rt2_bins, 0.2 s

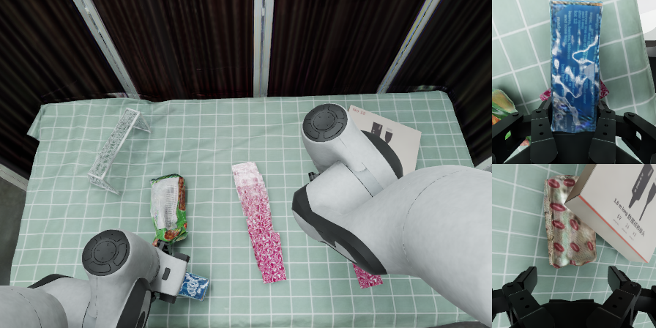R 495 -256 111, 6 -33 -94, 21 -92 33, 85. L 292 172 39, -1 -2 -100, -96 28 0, 44. Camera 209 -35 888, 39 1 -92, -1 -100 -2

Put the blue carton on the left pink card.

0 128 128 128 128 128 128 0 128 128 128 128 127 128 242
